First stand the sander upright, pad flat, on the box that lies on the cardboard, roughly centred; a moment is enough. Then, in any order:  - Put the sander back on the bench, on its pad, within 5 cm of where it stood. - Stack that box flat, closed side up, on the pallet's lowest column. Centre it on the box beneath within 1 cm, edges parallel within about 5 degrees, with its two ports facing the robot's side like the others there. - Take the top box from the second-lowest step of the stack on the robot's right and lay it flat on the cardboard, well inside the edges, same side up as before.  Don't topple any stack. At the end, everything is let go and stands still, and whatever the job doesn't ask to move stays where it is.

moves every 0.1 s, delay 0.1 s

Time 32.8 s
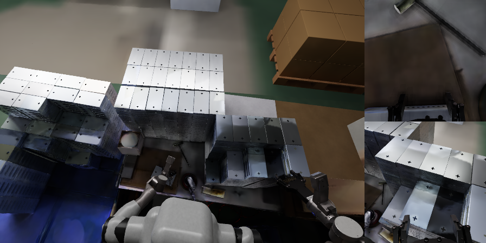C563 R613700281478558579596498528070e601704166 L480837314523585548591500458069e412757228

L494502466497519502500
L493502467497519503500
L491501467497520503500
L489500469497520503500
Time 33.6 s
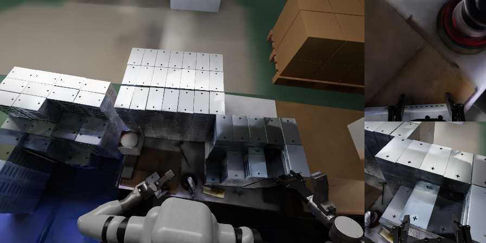C563 R613700281478558579596498528070e601704166 L473837290536590525557500418069e389742234

L493500491500507501500
L496501497
hold
hold
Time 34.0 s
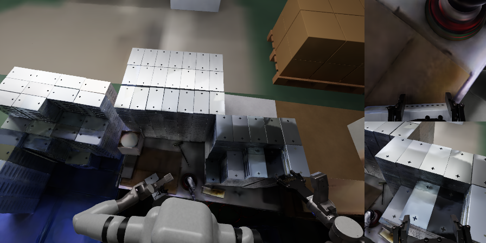C563 R613700281478558579596498528070e601704166 L471837287537590521550500413069e385738235

hold
L503485501
L506470503
L505469499501489495500
L499476492501477490500
L492489478499471488500
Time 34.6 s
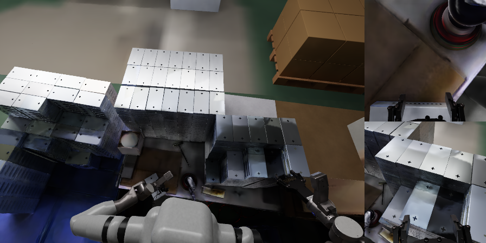C563 R613700281478558579596498528070e601704166 L472828288538588526559499419069e384736232

L489494475499470488500
L488497473499469488500
L489496473499468487500
L489497472498468487500
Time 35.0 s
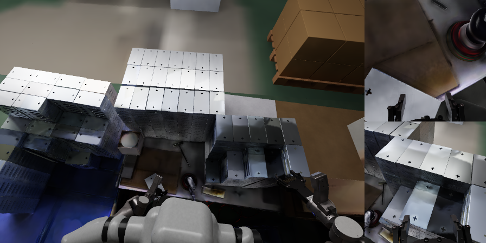C563 R613700281478558579596498528070e601704166 L467824281538581544586485452069e383732214

L488497473498469487500e514489454
L489496474499469487500e518489454
L488497474499468487500
L487498473498468487500
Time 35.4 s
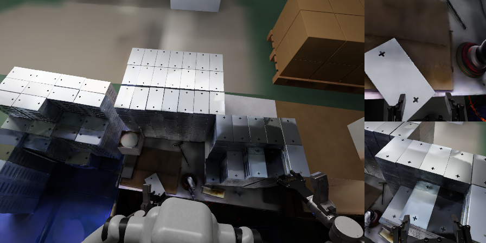C563 R613700281478558579596498528070e601704166 L463821273530574560594467494069e387728197

L487498473498468488500
L488499475499468488500
L490501477499468487500
L491504480500468487500
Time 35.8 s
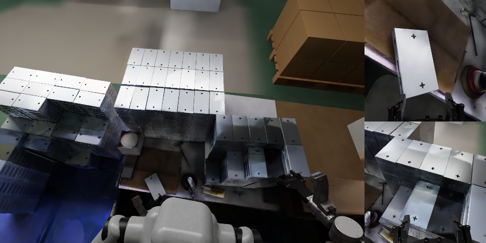C563 R613700281478558579596498528070e601704166 L457820264514571569579450535069e396724184

L492506482500469487500
L494512485509477483500
L497514489516486482500e519502491
L493513489512493489500e515502494
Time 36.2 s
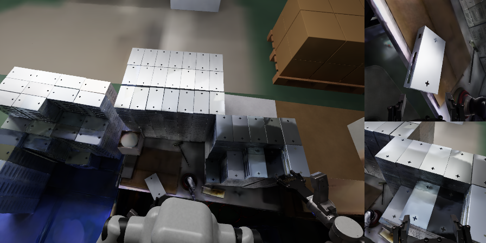C563 R613700281478558579596498528070e601704166 L456822259504563577547431554069e407724176

L494516493513492489500
L496513497510493491500
L496520496513492489500
L498521499519490483500
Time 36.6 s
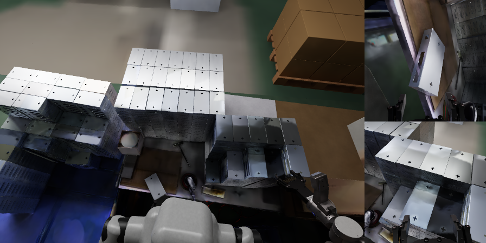C563 R613700281478558579596498528070e601704166 L454827257505548588529415544069e415728175

L497528497520488482500
L497523499514491487500
L498518500509494491500
L498510500504496496500
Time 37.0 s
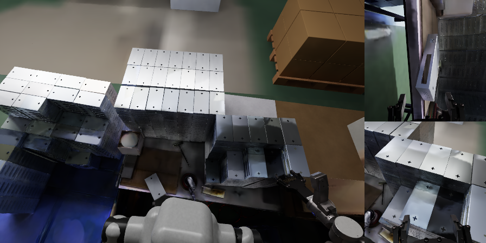C563 R613700281478558579596498528070e601704166 L454835257501525597502403525069e428740180

L500505500
L500501501
hold
hold
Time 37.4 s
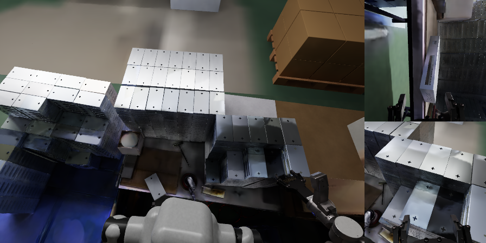C563 R613700281478558579596498528070e601704166 L454836257500523597500403523069e431743182

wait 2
L500500512
L500500525
L500498532502500500488
L500498530502500500488
L500497518501500500460
